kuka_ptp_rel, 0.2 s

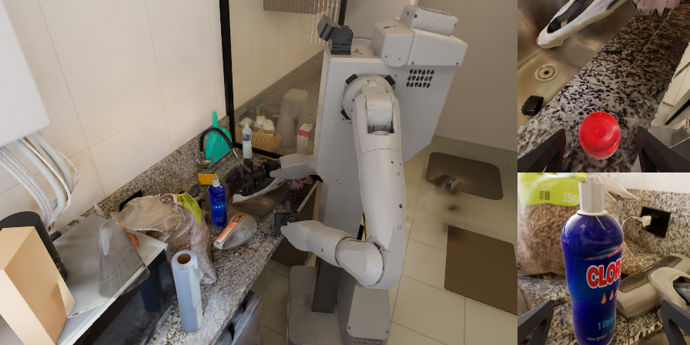R joints 21 1 9 106 7 2 30, 476 -8 388, 78 62 -7, 62 -78 1, 89. L joints -4 55 -56 -111 14 1 20, 242 40 269, 14 -85 -50, -99 -16 0, 57. Camera 261 1120 1244, 7 -82 -56, -100 -9 0

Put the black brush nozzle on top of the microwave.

R: PTP_REL {A1 4.17, A2 0.01, A3 -1.27, A4 3.64, A5 0.63, A6 0.53, A7 -1.84}
R: GRIP(89.6)
L: GRIP(58.0)
